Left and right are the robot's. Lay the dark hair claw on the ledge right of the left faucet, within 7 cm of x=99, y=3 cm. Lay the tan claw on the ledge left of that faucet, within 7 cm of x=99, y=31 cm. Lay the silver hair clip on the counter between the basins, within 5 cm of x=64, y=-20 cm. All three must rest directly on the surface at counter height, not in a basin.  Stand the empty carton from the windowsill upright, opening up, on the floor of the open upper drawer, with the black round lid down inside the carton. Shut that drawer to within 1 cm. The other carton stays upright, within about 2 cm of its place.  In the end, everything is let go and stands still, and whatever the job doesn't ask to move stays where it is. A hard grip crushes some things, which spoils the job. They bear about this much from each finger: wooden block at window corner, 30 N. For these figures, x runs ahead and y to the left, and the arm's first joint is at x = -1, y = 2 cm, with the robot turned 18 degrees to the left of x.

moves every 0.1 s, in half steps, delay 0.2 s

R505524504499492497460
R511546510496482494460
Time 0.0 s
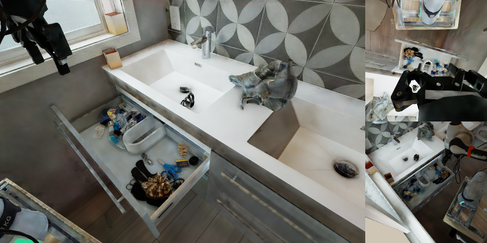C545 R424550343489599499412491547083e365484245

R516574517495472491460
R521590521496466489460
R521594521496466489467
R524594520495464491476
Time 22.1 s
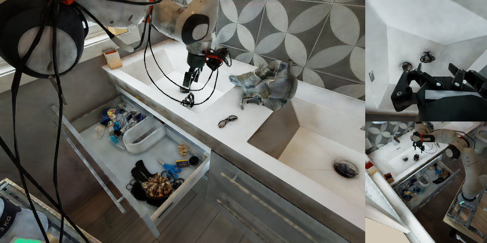C545 R504616417483598506459498409083e438521327

R503520521501490498500
R504522520501490498500
R503524521501490498500
R501524521501490498500
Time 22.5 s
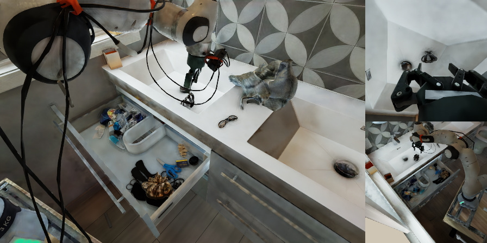C545 R504618419482598505462498407083e439523328

R502520519501492498500
R502514514501494498500
R504510511
R505508509
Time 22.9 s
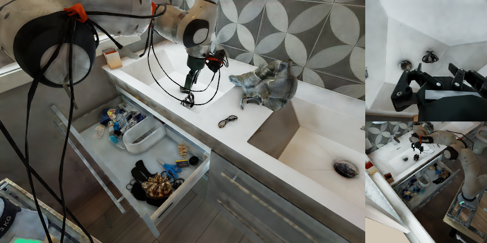C545 R504620421482598505466499406083e439526329

R503508508
R503508508
R501508507
R501506507
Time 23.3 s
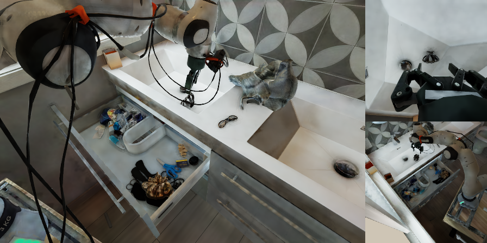C545 R504620421482598505467499406083e439527330

R502504505
hold
hold
hold
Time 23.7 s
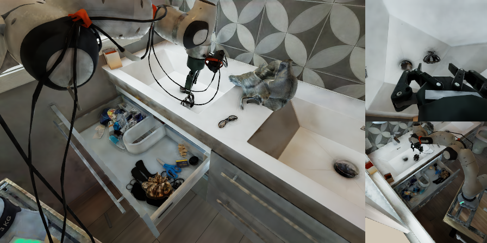C545 R504621422483598505468499405083e439528330

hold
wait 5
R495518497498510499500
R491536500500518500500
R488550501500518500500
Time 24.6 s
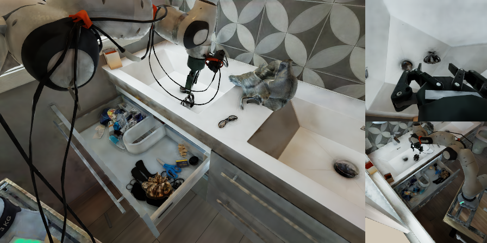C545 R504621422483598505467499406083e439528330

R485556504501514498500
R484550506501510498500
R487538505503508499500
R488528506503508499500
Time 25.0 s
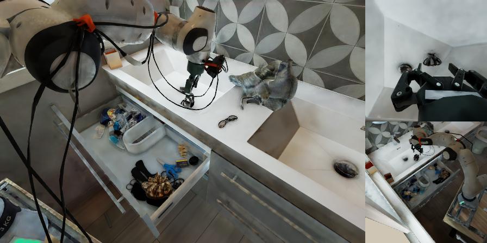C545 R504627422483598505463498407083e440529331

R491522505503508499500
R492520503503506499500
R492522503503506499500
R491522505501506498500
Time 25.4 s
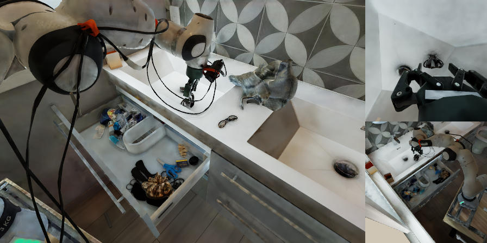C545 R503632422483598505462499407083e440531331

R491522505501506498500
R491518505501506498500
R494512504503506499500
R495506502503506499500
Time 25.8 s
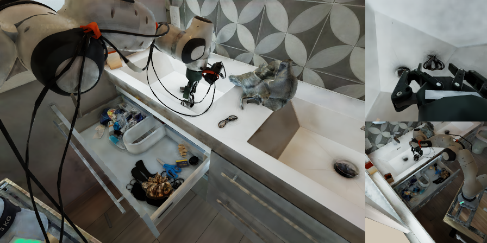C545 R502634422483598505462498407083e440532332

R496504503503506499500
R495504502503506499500
R495504502503506499500
R494502499
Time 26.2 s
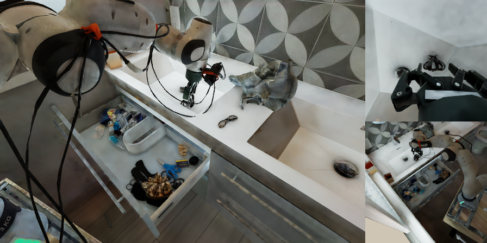C545 R502635422484598506462499408083e440532332

R494500499
R495494497499502502460
R495492496499502502460
R497490496499500502460
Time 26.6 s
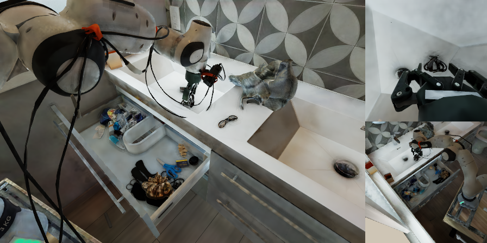C545 R502637423484599507460500408082e440532332

R497492496499500502460
R497496496499500502460
R497498496499500502460
R497500496
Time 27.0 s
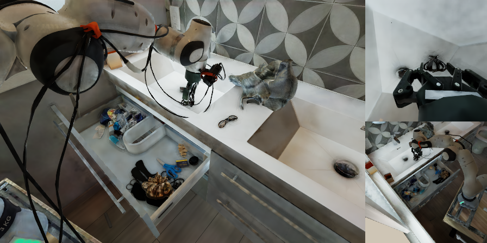C545 R502636423484598507459500409072e440531332

hold
hold
hold
hold
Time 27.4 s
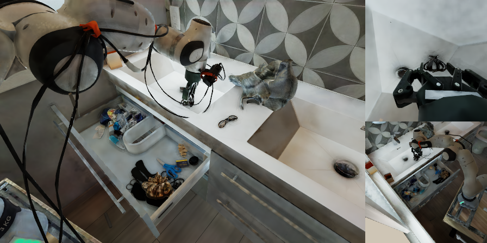C545 R501636422484598506459499409072e440531331

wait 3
R501472503
R501446503
R507406503499500497490
R513378506496502494490
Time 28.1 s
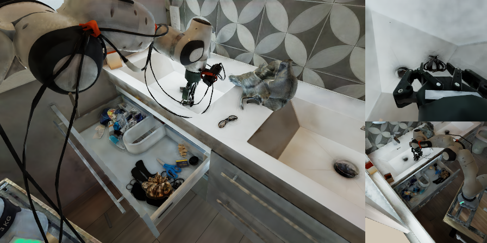C545 R501634422483598506459499409072e439530331

R515392510502516492490
R518420513507528490490
R518454513511538490490
R520478510514544489490
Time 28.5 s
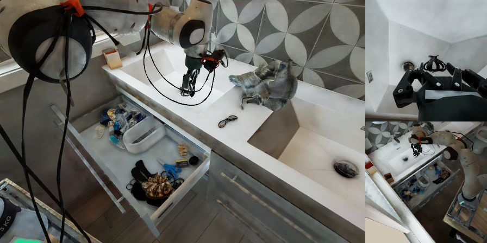C545 R504616423487599508454501411072e437523329

R523486507517546488490
R525484503517548488490
R525478503520550487490
R524474505520550485490
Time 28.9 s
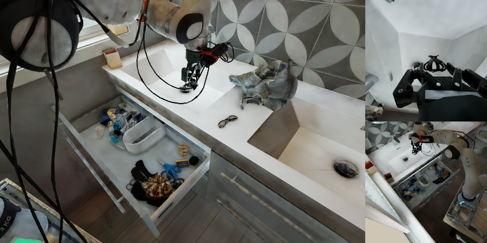C545 R507613426494598517436510424072e435517327

R523472507520552485490
R522472506520552485490
R517476506520544487490
R512480508517536488490
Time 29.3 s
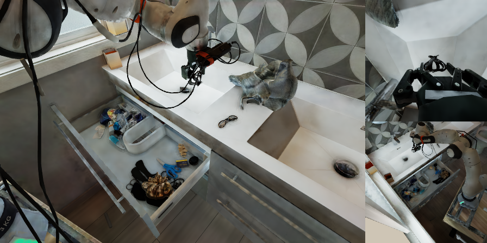C545 R512609427506596528419521444072e433511325

R507484508513530491490
R509486509513528491490
R510486511513526491490
R509488513515526492490
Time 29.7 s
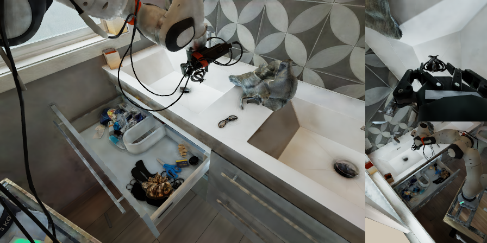C545 R514606427514594533413527459072e431508324

R511488514515526492490
R510488516515526492490
R510486516517526493490
R509486518517526493490
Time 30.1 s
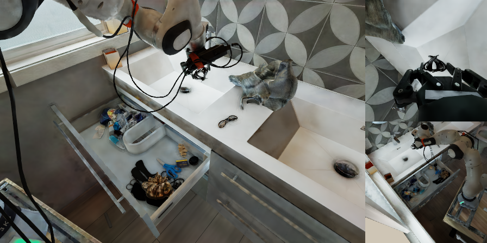C545 R517605428522590537408532476072e429506324

R509486518517524493490
R509486518517524493490
R508488520519524493490
R510488520519522493490
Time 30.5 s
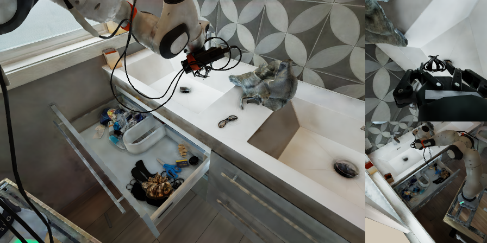C545 R519603430529587541407535491072e428506325

R509488522518522495490
R511488523518522495490
R518486531524528496490
R524484538531534495490
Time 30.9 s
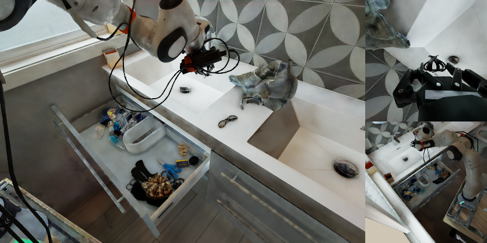C545 R522601431535582544407536506072e426506326

R531486546537536498490
R535492552538536499490
R539498557538534499490
R544498561538534499490
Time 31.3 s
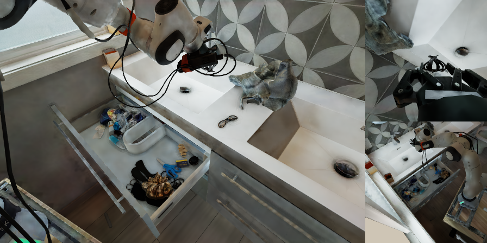C545 R525597434543575550410533529072e426507328

R547498569539532501490
R548496574539532501490
R548498574539530501490
R547498574539528501490
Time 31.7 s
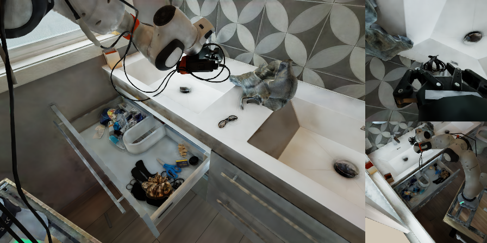C545 R530596437550568554416525548072e426511331

R545502573539528503490
R542502569539526503490
R547504574532518502490
R548506579526508501490
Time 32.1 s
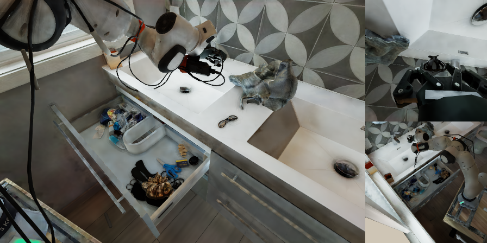C545 R536595444557560557425509566072e428519336

R556514582518502500490
R558524582512498499490
R556528574508498497490
R546534565505498494490
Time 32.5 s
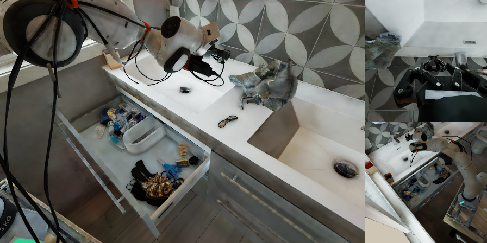C545 R541595451558556559428500570072e430530340

R534536559503498493490
R519532553503496493490
R506530547503494493490
R501528540503494493490
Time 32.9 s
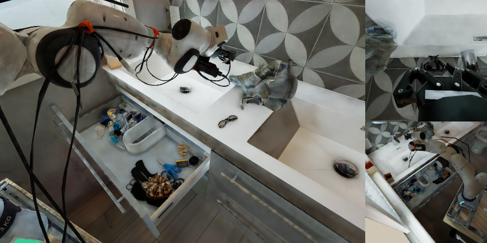C545 R548599455558556559429499571072e433541342

R498526532501496494490
R499528526501496494490
R498528523501496494490
R496530522500496496490
